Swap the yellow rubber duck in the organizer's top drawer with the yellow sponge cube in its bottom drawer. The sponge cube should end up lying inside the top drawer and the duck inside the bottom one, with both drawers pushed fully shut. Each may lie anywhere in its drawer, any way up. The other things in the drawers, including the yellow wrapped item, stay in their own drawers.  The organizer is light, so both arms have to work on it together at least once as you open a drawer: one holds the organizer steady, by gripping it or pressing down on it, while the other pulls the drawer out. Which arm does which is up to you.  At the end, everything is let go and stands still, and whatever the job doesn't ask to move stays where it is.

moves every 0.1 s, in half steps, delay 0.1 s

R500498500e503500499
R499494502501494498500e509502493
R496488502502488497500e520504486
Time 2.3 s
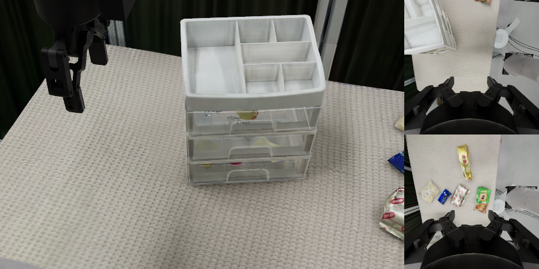C548 R590613350502600500477500403085e561528235 L466614378502600498480498402085e440528264

R495480504504480493500e534508478
R495472504505472491500e549512468
R495466504508464491500e563516463
R494464506508458491500e579520460
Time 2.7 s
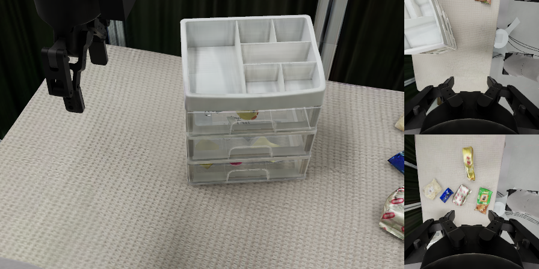C548 R589610352505600503488503401085e567529233 L466614378502600498480498402085e440528264

R491462507509454489500e595524461
R489462510509450489500e611528465
R487464514509446489500e625532473
R486468515509442489500e638538486
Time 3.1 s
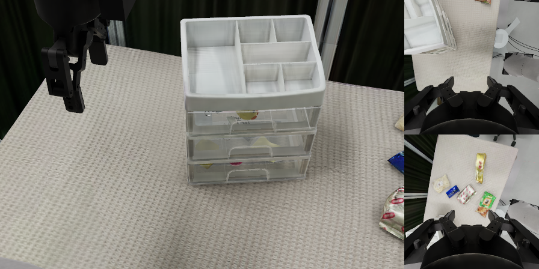C548 R588605354510599510508509401085e578532229 L466614378502600498480498402085e440528264

R485476521506438490500e648542501
R482484527506436490500e658548519
R475496534505434491500e662554539
R469508542505434491500e665560559
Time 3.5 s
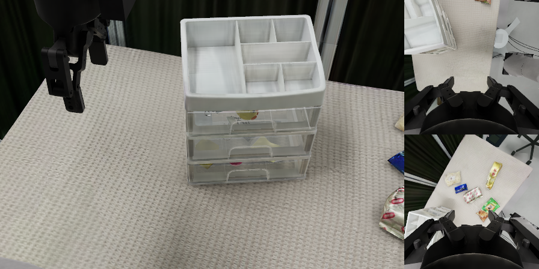C548 R585601360511597520542513410085e601538231 L466614378502600498480498402085e440528264

R460520548504432493500e661564581
R451534552502432492500e654570602
R440548555500430493500e643574623
R427560557500430493500e629578640
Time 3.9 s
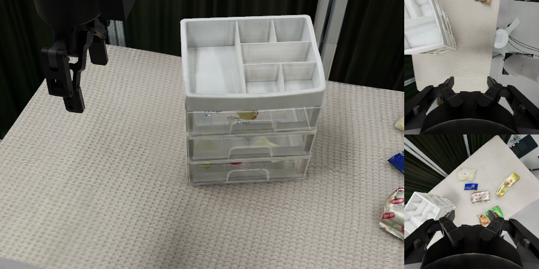C548 R578606369509596526569513429085e622546244 L466614378502600498480498402085e440528264

R414572556498432492500e612582654
R402580552497434494500e592584663
R394588547497434494500e573586668
R389592539495436493500e554588666
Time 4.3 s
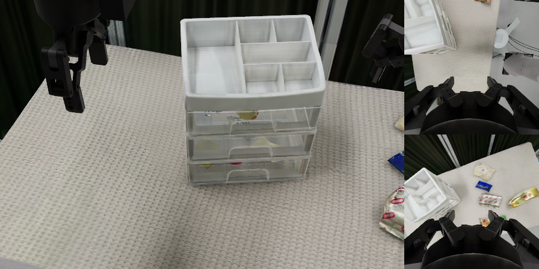C548 R564618378504596528589509456085e635555266 L466614378502600498480498402085e440528264

R386594528496440491500e537586663
R387594519496444491500e521584654
R389590511495448493500e508582641
R399584506495452493500e498576626
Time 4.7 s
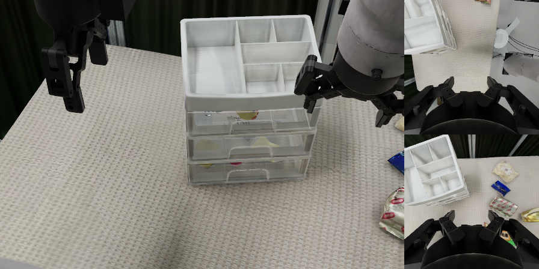C548 R549631381501596528598505479085e639563286 L466614378502600498480498402085e440528264

R411576501497458494500e492570609
R427564499497464494500e491562590
R443550499498472496500e492554569
R462532501498480496500e495544548
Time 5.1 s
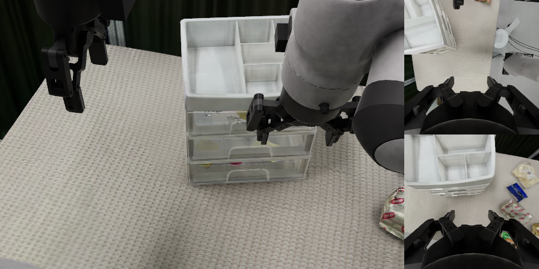C548 R534643380499597526600501500085e637570302 L466614378502600498480498402085e440528264

R482518503498486499500e500534528
R494508506500490500500
R500506507500494500500
R500504507
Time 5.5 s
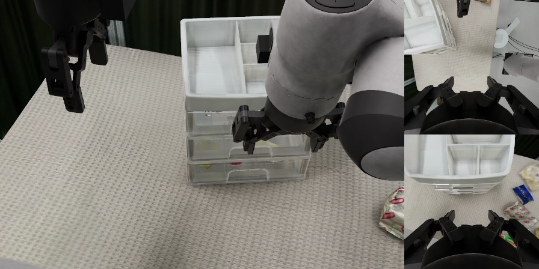C548 R531645380498597526600500504085e636572305 L466614378502600498480498402085e440528264

R501506505
R501506505
R501506503
R499504502
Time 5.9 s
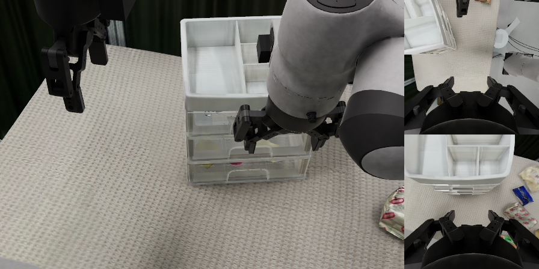C548 R532645380498597526600500506085e637573305 L466614378502600498480498402085e440528264

hold
R496500500
R497498501
R497498501
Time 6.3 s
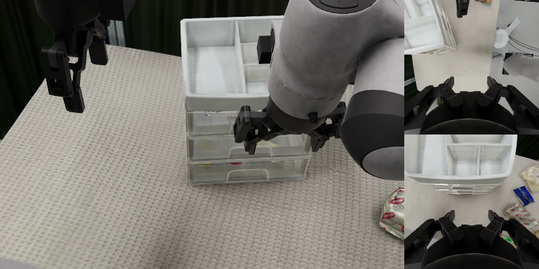C548 R531645380498597525600501507085e637575306 L466614378502600498480498402085e440528264

hold
hold
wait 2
R497524505505500499500 L515504525501496491500
R492548509513502498500 L532506551498494483500
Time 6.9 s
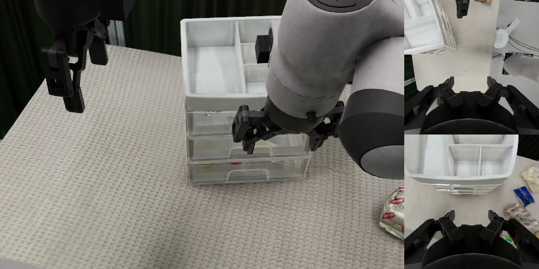C548 R531646381498597526600500507085e637575307 L466614378502600498481499402085e441528266

R486568512516502500500 L546510576498490476500
R482558503512502503500 L538512566495494481500
R477558500513502505500 L541518573494494478500
R476558505518504506500 L549518579495494476500
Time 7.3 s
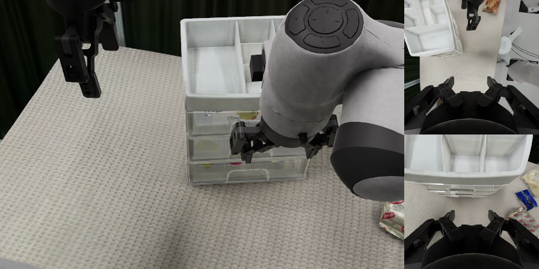C548 R531655383500595532600497507085e636577310 L471614387512599499486501401085e441525272

R475566506519504507500 L554518590496494472500
R479552500515504506500 L542516571496496479500
R479554500514502508460 L543518574496496479460
R479554504517502507460 L547518581497496477460
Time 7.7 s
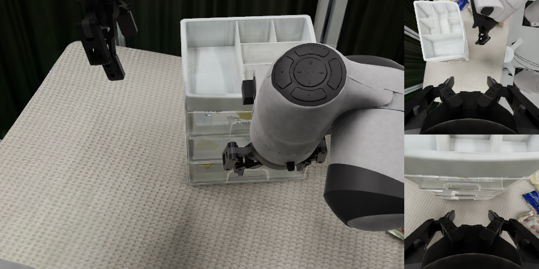C548 R528664385501592540600496507082e635580313 L477615396523597499490501400081e442522284

R479564508518502508460 L554516590497494473460
R481550501512504507463 L541516573498496480466
R478552501514502508473 L541518577498496480476
R475554506516502509483 L546518583497496477485
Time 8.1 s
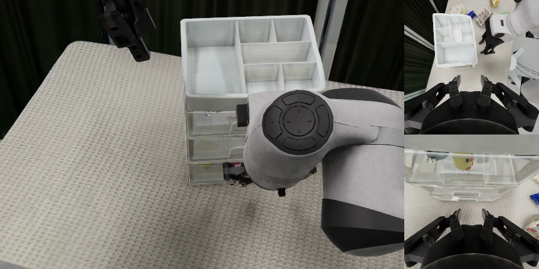C548 R527673387501588548600495506044e633582317 L483616406534594500494502400044e444521294

R475566511517502510492 L553518591499494474494
R477552507511502509500 L540518574499496481500
R481538517506502510500 L541520577499496481500
R483524529501502510500 L545520582499494478500
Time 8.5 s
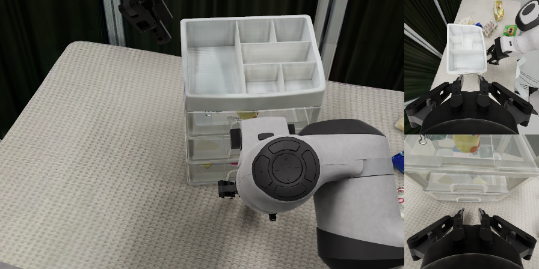C548 R525682388501584554600495506036e630585321 L490618416544590500498501400038e447521304

R487520541501502510500 L552518593499492474500
R488516532499502509500 L539518576499496481500
R488512528498502511500 L542526578499496481500
R486506524498500511500 L549530579500494479500
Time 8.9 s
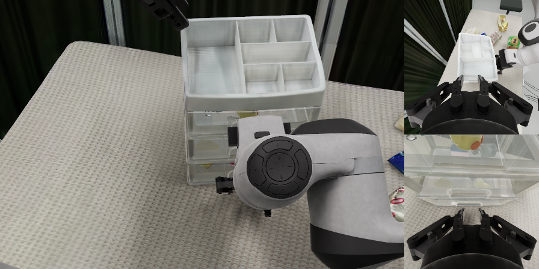C548 R525684393502584555600495504036e629587324 L496619426554584502503500400038e450522314

R487502522498498511500 L549530575500494479500
R488502525499498509500 L549544559500498488500
R488504525498498508500 L545552542
R489504523498496508500 L543552530
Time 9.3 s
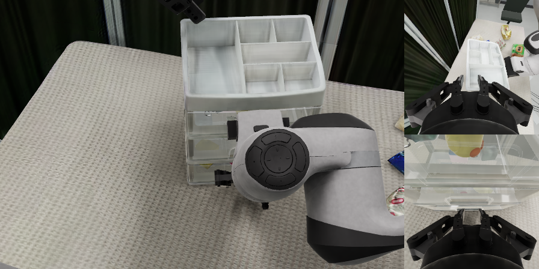C548 R525684397502583555600496503036e628588325 L502623433561579503506499400038e453524322

R488504516498496508500 L538548522
R489504510498496508500 L533540519
R489502507498496508500 L528534516
R489502507498496508500 L520526514
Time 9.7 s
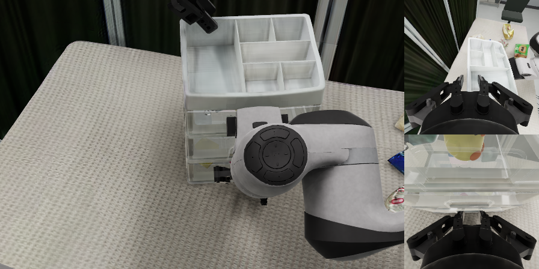C548 R524684398501583555600496503036e627589325 L506628434561579502505499400038e455526326

R489502507498496508500 L518522513
R489502507498496508500 L518522513
R491502507497498505500 L518524513
R496502502 L521526512
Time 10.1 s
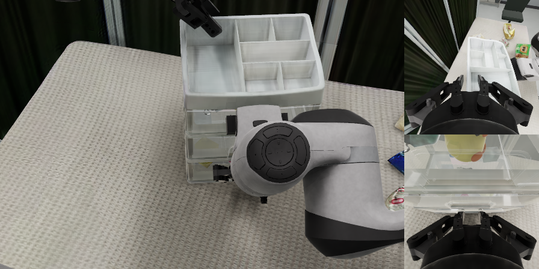C548 R523685399499584555600498505036e628589325 L508629434561579502505499400038e456526328

L521528512
L516524512
L514518513
L511514513
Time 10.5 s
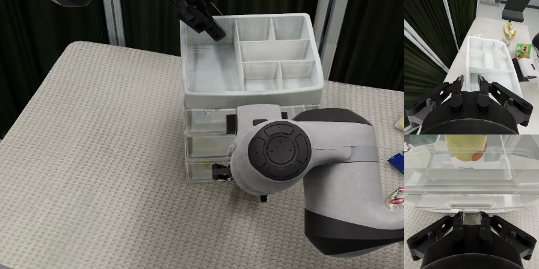C548 R523685399498584555600499505036e628590325 L509631434561579502505499400038e457527329

L509512512
L509512512
L507512511
L508512510
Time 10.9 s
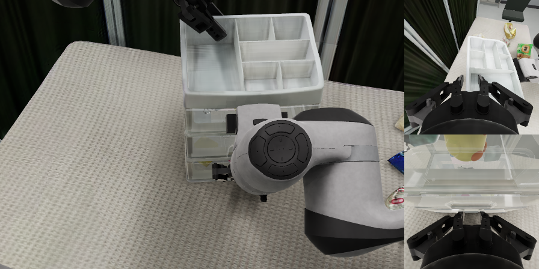C548 R523685399498584554600499505036e628590325 L510632435561579503505499400038e457527329

L506508506
L504504505
hold
hold
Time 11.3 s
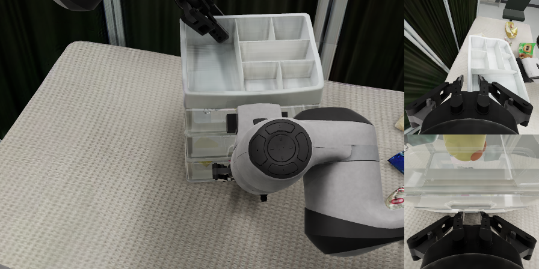C548 R523685399498584554600499504036e628590325 L511633436561579503505500400038e458528331

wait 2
L498498496
L498498496
L498498496
L498498496
L498498496
L498498496
L498498496
L498498496
L498498496
L498498496
L498498496
L498498496
R501498498501500498532 L498498496500500500462
R501498498501500498532 L498498496500500500462
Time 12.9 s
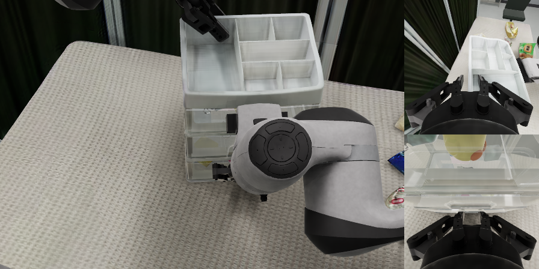C548 R523685399498584554600499504039e628590325 L511633436561579503505500400034e458528331

R501498498501500498529 L498500496500500500466
R502498501501500498520 L498500499500500500475
R503498502503500499515 L498500499500500500484
R502494504503500499514 L498502499500500500493
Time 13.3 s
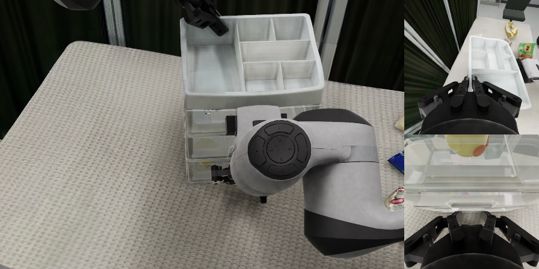C548 R523685398498585553600499505054e628590325 L510633436561579503505500400005e458527330

R501494505503500499514 L498502499500500500495
R502494504503500499514 L498502499500500500495
R502494504503500499514 L498502499500500500495
R502494504503500499514
R502494504503500499514
R502494504502500501514
R502494504502500501514
R502496504502500501514
R502496504502500501514
R502496504502500501514
R502496504502500501514
R502498497502500501514
R502500489502500501514
R503502472502500501514
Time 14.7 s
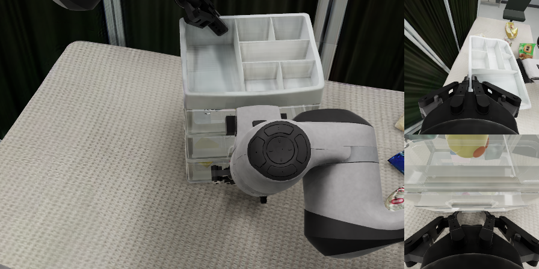C548 R523685398498584554600499505053e628590325 L510633436561579503505500400005e458527330

R504502454502500501515
R503502435500502500515
R506502422500502500515
R506502415500502500515
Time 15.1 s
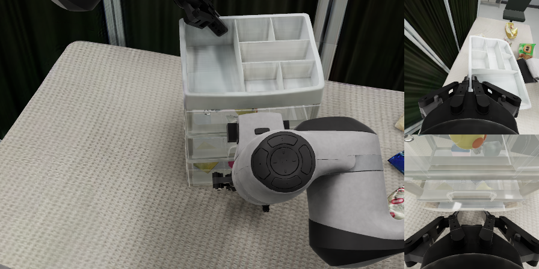C548 R523685392498584554600499505053e630589323 L510633436561579503505500400005e458527330

R507502413500502500515
R507502413500502500515
R506502418500502500515
R505502436500502500515
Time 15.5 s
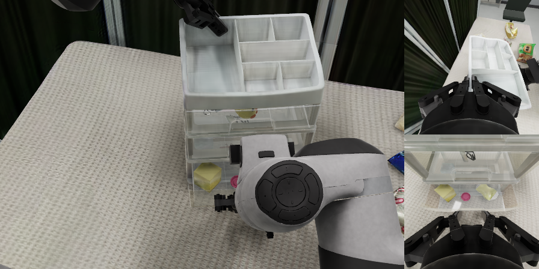C548 R524685383498584554600499505053e631587320 L510633436561579503505500400005e458527330

R505502445500502500515
R505502452500502500515
R505502456500502500515
R503504460500502500515
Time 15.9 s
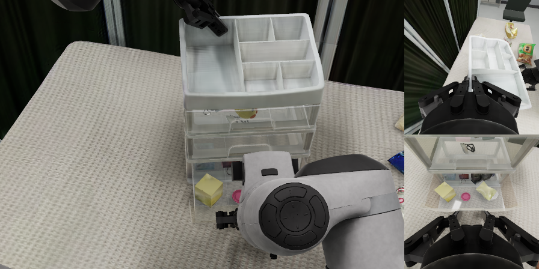C548 R524685375498584554600499505053e633586318 L510633436561579503505500400005e458527330

R503504467500502500515
R504504470500502500515
R504504470500500500515
R504504470500500500515
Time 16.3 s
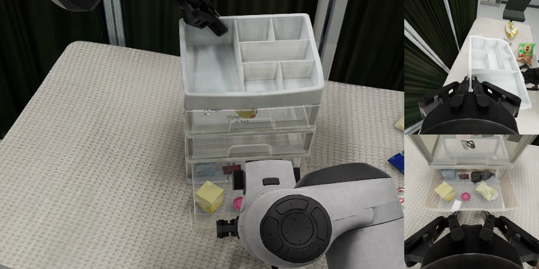C548 R524685372498584554600499505053e633585318 L510633436561579503505500400005e458527330

R504504470500500500515
R504504474500502500515
R503504479500502500515
R502504485500502500515
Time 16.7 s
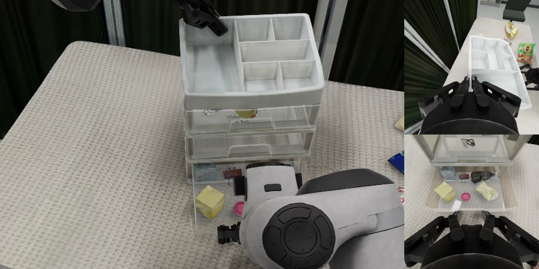C548 R525685370498584554600499505053e633584317 L510633436561579503505500400005e458527330

R503504488500502500515
R502504489500502500515
R502504489500502500515
R502504489500500500496
R502504492
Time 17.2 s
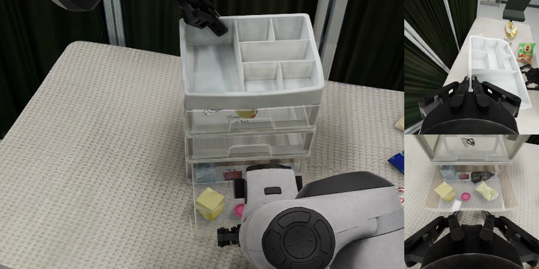C548 R525685369498584555600499505053e633584317 L510633436561579503505500400005e458527330

R503504495
R504504498
R501506498
R503506499
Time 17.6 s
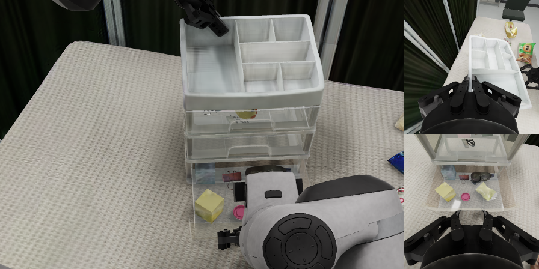C548 R525684368498583556600499506049e633584317 L510633435561579503504500400005e458527330

R503506499
R503506499
R503506499
R503506499
R503506499
R503506499497502501489
R503506499497502501489
R500504500497502501492
R494500499
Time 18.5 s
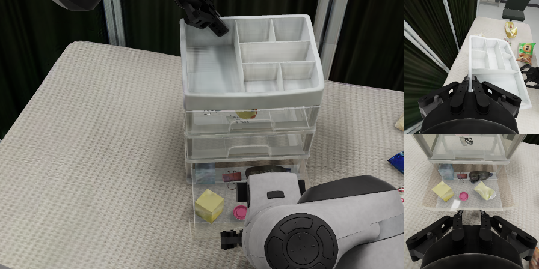C548 R526685368499584555600498504038e634584316 L510633435561579503504500400005e458527330

R489498498
R489498498
R489498498
R489498498
R489498498
R490498501
R490496501
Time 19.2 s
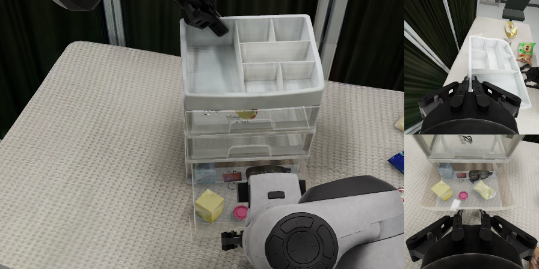C548 R526685368499584554600498504038e634584316 L510633435561579503504500400005e458527330

R494496503
R496498502
hold
hold
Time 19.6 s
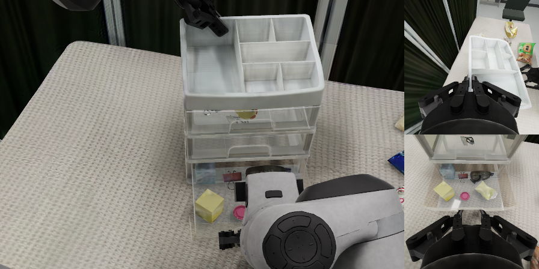C548 R525685368498584555600499505038e633584317 L510633435561579503504500400005e458527330

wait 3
R501496475488500500500
R502490453479500500500
R497460457479482497500
R497430470482464492500
R500412484484452491500
